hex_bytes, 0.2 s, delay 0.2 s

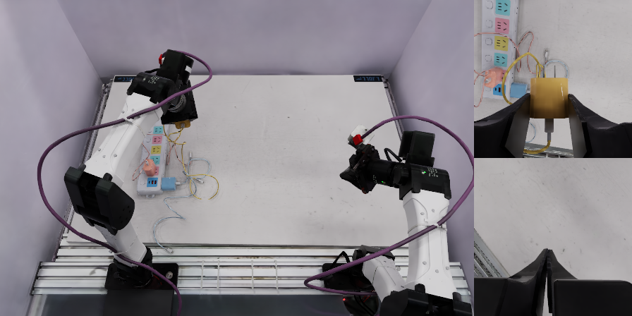R 260 745 395, -63 57 53, 64 1 77, 0. L -175 711 564, -8 83 56, 98 -3 18, 42. Camera 962, -2 86 52, 100 3 0

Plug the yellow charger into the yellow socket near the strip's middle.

800800800800800800FFF8008008007F77FD801FFF
